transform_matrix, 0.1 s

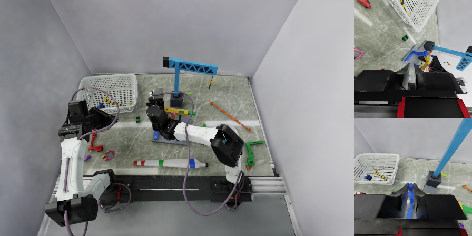R 377 90 221, 98 16 -13, 16 -99 -3, 14. L 260 274 235, 69 -19 -70, 56 -48 68, 14. Camera -150 -2 952, 50 -2 -86, 0 -100 2
right matrix: 0.129 0.160 0.979 0.377 -0.004 -0.987 0.162 0.090 0.992 -0.025 -0.127 0.221; gripper: 0.014
left matrix: 0.457 0.557 0.693 0.260 0.860 -0.475 -0.185 0.274 0.227 0.681 -0.697 0.235; gripper: 0.014

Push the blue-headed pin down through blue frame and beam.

right matrix: 0.138 0.145 0.980 0.377 0.012 -0.989 0.145 0.087 0.990 -0.008 -0.138 0.216; gripper: 0.000
left matrix: 0.456 0.557 0.694 0.260 0.861 -0.475 -0.184 0.274 0.227 0.681 -0.696 0.235; gripper: 0.013
